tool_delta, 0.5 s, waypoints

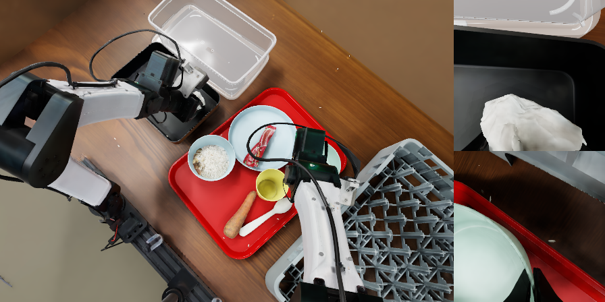R 226 732 120, 40 91 8, -24 19 -95, 5. L -76 750 346, 49 82 28, 72 -20 -67, 39. Camera 772, 1 96 27, 100 -1 0

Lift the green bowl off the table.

R489467432512495477495 L500500500500500500498
